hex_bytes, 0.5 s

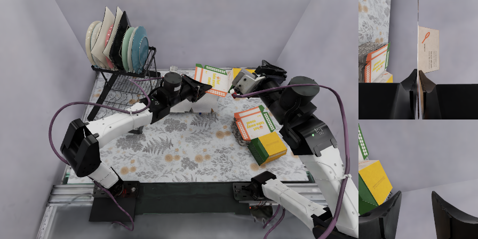R 237 406 425, -31 4 95, 37 -92 15, 43. L 101 546 479, 70 22 68, 21 -97 10, 2. Camera 849, -2 86 52, 100 2 0

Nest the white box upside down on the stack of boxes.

4E094D86B7C159B9DC94C6BC7229DF7CF53E8E5FEB
